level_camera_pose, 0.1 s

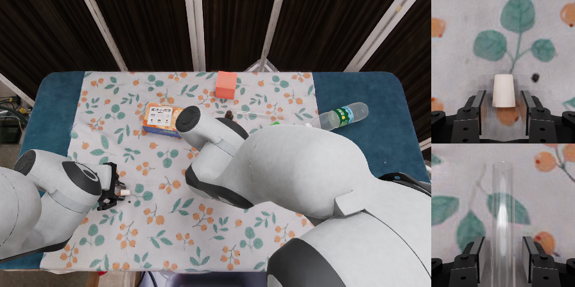R 53 831 264, 36 93 0, 0 0 -100, 31. L -307 830 158, 27 96 1, 5 0 -100, 29. Camera 852, 0 93 36, 100 0 0
R513708316536593500500500400031 L423707290527596501505500400029

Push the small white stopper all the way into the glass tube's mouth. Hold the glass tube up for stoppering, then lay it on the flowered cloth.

R514707316536593499500499400000 L423707290527596501505500400000
